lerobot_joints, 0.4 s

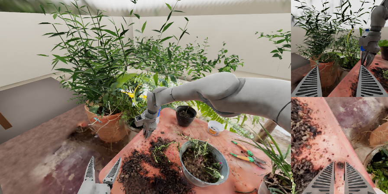R joints 37 -1 -131 -51 42 -13 48, 588 23 20, 7 15 -99, 92 38 12, 28. L joints 112 1 3 -121 3 -23 3, 357 209 137, 99 0 -14, 0 -100 0, 119. Base. Camera 49 24 685, 84 0 -54, 0 -100 0
{"right_j1.pos": 37.1, "right_j2.pos": -1.0, "right_j3.pos": -130.7, "right_j4.pos": -50.6, "right_j5.pos": 42.3, "right_j6.pos": -12.7, "right_j7.pos": 47.7, "right_grip.pos": 24, "left_j1.pos": 112.3, "left_j2.pos": 0.6, "left_j3.pos": 3.3, "left_j4.pos": -120.7, "left_j5.pos": 2.5, "left_j6.pos": -23.5, "left_j7.pos": 3.3, "left_grip.pos": 99, "forward.pos": 0.0, "left.pos": 0.0, "turn_left.pos": 0.0}

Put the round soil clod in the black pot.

{"right_j1.pos": 37.1, "right_j2.pos": -1.2, "right_j3.pos": -130.8, "right_j4.pos": -51.4, "right_j5.pos": 42.0, "right_j6.pos": -12.8, "right_j7.pos": 47.3, "right_grip.pos": 16, "left_j1.pos": 112.3, "left_j2.pos": 0.6, "left_j3.pos": 3.3, "left_j4.pos": -120.7, "left_j5.pos": 2.5, "left_j6.pos": -23.5, "left_j7.pos": 3.3, "left_grip.pos": 99, "forward.pos": 0.0, "left.pos": 0.0, "turn_left.pos": 0.0}
